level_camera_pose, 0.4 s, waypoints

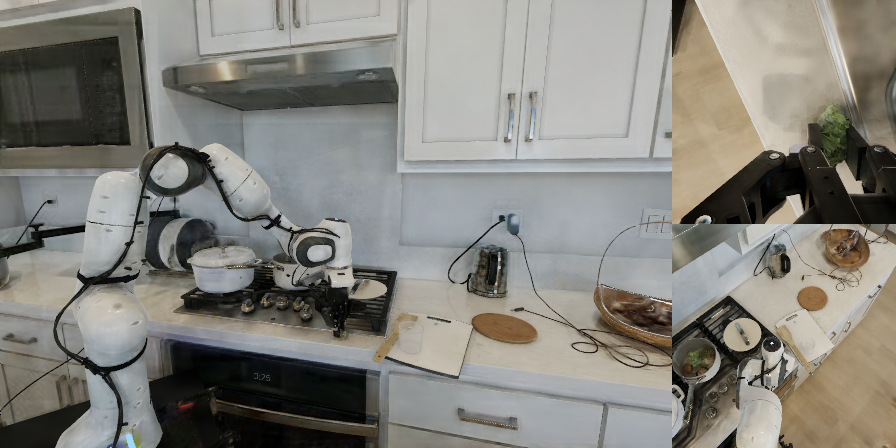R 4 497 918, 0 100 0, 58 0 81, 17. Camera 515, 0 18 98, 100 1 0
R501624479500600500558500581017

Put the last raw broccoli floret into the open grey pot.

R501614480500600500558500581000
